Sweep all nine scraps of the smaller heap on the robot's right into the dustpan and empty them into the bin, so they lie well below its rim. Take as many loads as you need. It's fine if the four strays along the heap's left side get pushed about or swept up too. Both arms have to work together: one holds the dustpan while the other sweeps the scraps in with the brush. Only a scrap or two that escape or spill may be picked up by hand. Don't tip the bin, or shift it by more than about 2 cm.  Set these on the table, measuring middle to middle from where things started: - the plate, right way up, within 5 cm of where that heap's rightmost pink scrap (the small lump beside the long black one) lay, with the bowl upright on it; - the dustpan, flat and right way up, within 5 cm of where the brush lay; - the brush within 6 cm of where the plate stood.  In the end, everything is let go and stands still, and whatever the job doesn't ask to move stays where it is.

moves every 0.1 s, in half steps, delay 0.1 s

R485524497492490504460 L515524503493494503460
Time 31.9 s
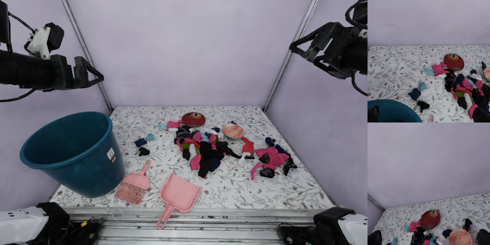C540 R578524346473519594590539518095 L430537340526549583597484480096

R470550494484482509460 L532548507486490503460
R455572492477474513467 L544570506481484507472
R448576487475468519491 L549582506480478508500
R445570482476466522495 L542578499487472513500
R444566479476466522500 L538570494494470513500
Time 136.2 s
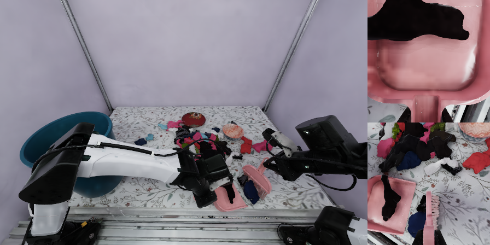C540 R568603314467581549587506549008 L520636300532594510529500404026

R481492507508548496493
R478492507508542496493
R476488508509534497493
R473484504511528498493
R470480502510522499493
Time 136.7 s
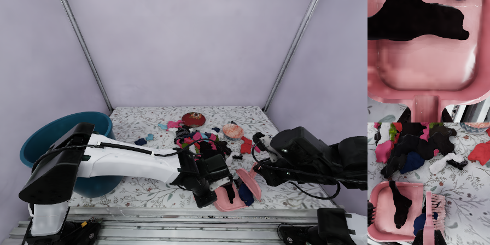C540 R559605311477583551593504535007 L520636300532594510529500404026

R464474500509518501493
R457468500509514504493
R451466498511510505493
R466440504512510508493
R482412512512510508493
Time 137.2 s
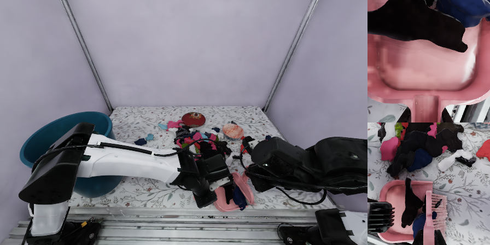C540 R551606307481584551594501533007 L520636300532594510529500404026

R499390519511512509493
R508384520511510505493
R537402520509510501493
R560422521507510497493
R586446522504512493493
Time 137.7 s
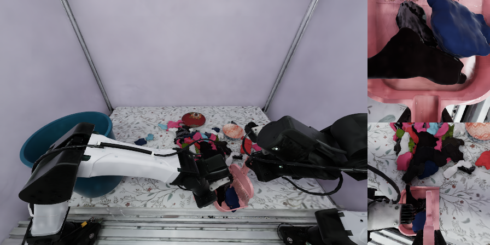C540 R549591308478583552595505531007 L520636300532594510529500404026

R598452520504508493493
R599452518505506496493
R597454517507504497493
R594456518505502496493
R591458515506500494493
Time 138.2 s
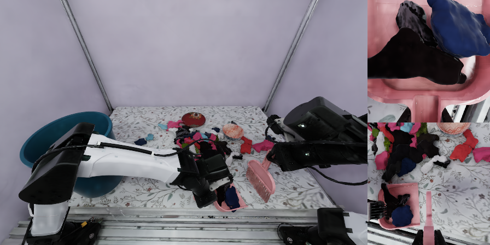C540 R566587310485586549597504523007 L520636300532594510529500404026

R591460515504498493493
R588460513506496492493
R582460511507494493493
R569462508507490493493
R556464506509488494493
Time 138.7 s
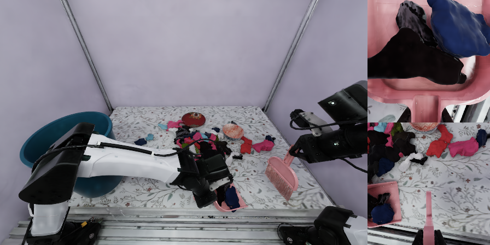C540 R583585313489588546599504516007 L520636300532594510529500404026

R534468506509488494493
R527468506512488493493
R525468505512490493493
R530468508512494493493
R532466510512498493493
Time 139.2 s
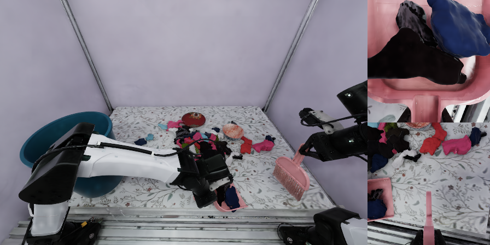C540 R590584313488589544598504518007 L520636300532594510529500404026

R528468509512496493493
R526470508512496493493
R528472509510496492493
R525472510510496492493
R518472509510496492493
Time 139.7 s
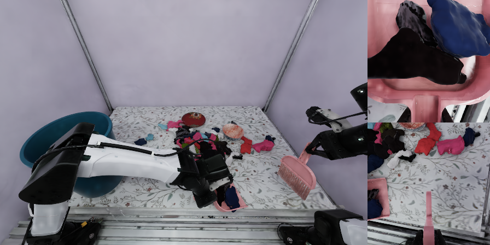C540 R594583313488589544598504518008 L520636300532594510529500404026

R513472509512496493493
R510474507512498493493
R512474508512500493493
R512474508512500493493
R512474508512500493493
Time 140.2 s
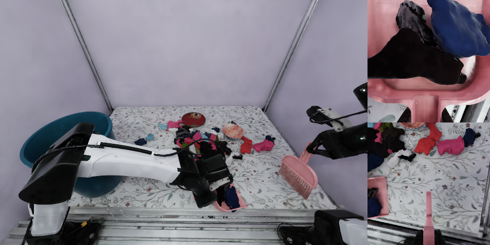C540 R594583313488589544598504520008 L520636300532594510529500404026

R510478507509502494493
R509486504506502494493
R508494503503502495493
R509498501
R504498501
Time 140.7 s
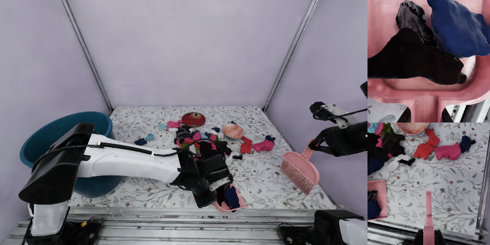C540 R595580314489588547598502520008 L520636300532594510529500404026

hold
hold
hold
hold
hold
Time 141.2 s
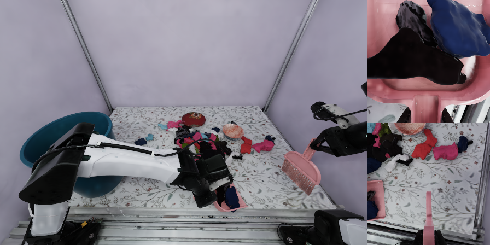C540 R596580314490587547598500520008 L520636300532594510529500404026

hold
R504500522503518502493 L498496499502500489490
R510502546507534504493 L497492498506500480490
R514504565509548504493 L492476497510498471490
R516506580511556505493 L495450497510500463490
R519510587511562505493 L501422498512500460490
R523512588513564506493 L513398502513498456490
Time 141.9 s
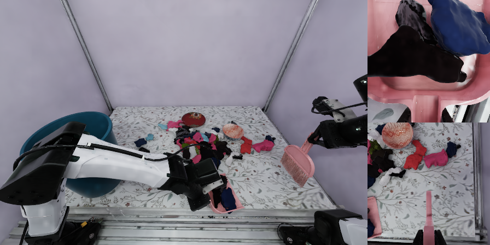C540 R597579321498585552600501502008 L515638299536592511529500404026

R524510586516566506493 L526376508515498452490
R524508583517566504493 L531360511515498452490
R522508582517566504493 L518360517512494457490
R524508583517566504493 L503366521509490465490
R525500584518568505493 L484376530505486475490
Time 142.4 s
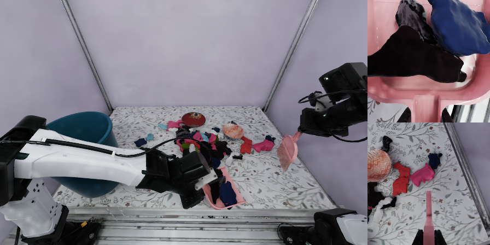C540 R600582335515584552594503467008 L512624298548586514529499404026

R526492583522568503493 L470384538502482482490
R524490583522566503493 L462388546500478486490
R524496579521566502493 L460384548501476484490
R524498576519566501493 L464374546503476481490
R525498574519566501493 L464370543503478481490
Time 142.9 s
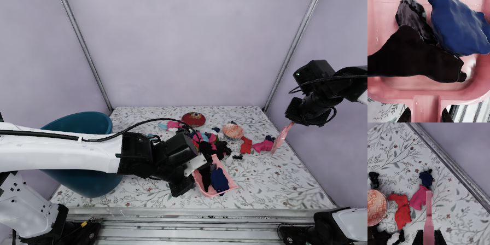C540 R603583349532581549576508436008 L503612303547587517537498407026

R524498572519566501493 L461370544505478479490
R526500566517566500493 L458374544503478481490
R526504558513566499493 L452380543505476482490
R526506554511566498493 L452382540505476482490
R529510551508566498493 L448386538505476482490
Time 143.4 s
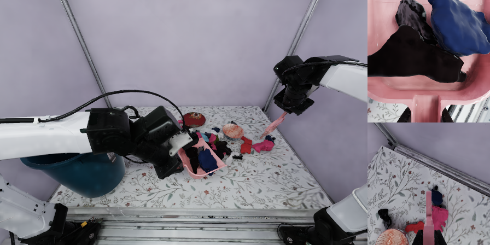C540 R605582366546578543548519415008 L493597309546586521547497412026

R532510546507566497493 L444388537505476482490
R535524538505564496493 L439390536507476483490
R535536531506564494493 L436392534508476481490
R534560503504550493493 L434398530508476481490
R530574484504536493493 L431402531509474482490
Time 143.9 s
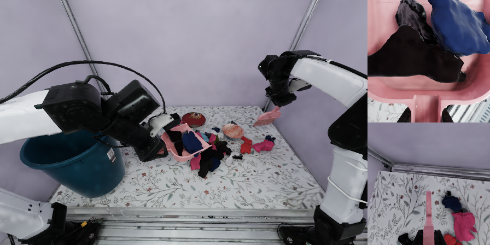C540 R606585379555577532516527405008 L481585314543586526558496419026

R525572471503522492493 L428406529508474484490
R520554477507514493493 L426410527508472484490
R518522491514508493493 L421418524510472485490
R516506494516506491493 L416424521510470485490
R516506494513506492493 L413430519513470485490
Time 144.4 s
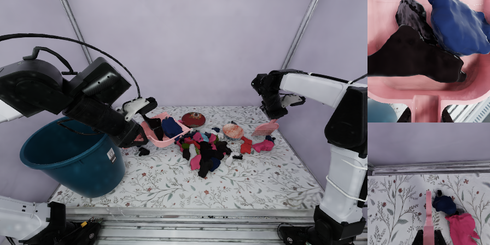C540 R608601377558578524507525403007 L466575317539586531569495428026

R517514492508506491493 L413434519514468486490
R517520490506506492493 L411442517516468487490
R518522488504506491493 L411448515516466487490
R516512487503504492493 L408456515518464488490
R514510486500504493493 L406464514519462489490
